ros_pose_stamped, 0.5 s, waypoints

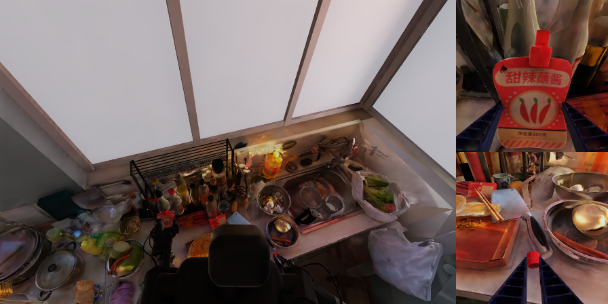R 182 -255 60, 84 42 -34, 45 -89 0, 17. L 352 340 109, 90 15 -41, 16 -99 1, 80. Camera -50 6 1248, 62 -1 -79, -1 -100 1
right_pose: {position: {x: 0.1824, y: -0.2552, z: 0.0602}, orientation: {x: -0.797, y: -0.190, z: -0.558, w: 0.132}}
right_gripper: {position: 0.0169}
left_pose: {position: {x: 0.3517, y: 0.3395, z: 0.1087}, orientation: {x: -0.835, y: -0.070, z: -0.543, w: 0.042}}
left_gripper: {position: 0.0795}

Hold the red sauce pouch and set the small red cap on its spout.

right_pose: {position: {x: 0.2506, y: -0.2161, z: 0.1399}, orientation: {x: -0.761, y: -0.305, z: -0.531, w: 0.213}}
right_gripper: {position: 0.0000}
left_pose: {position: {x: 0.3228, y: 0.2449, z: 0.1616}, orientation: {x: -0.767, y: 0.190, z: -0.613, w: -0.012}}
left_gripper: {position: 0.0600}
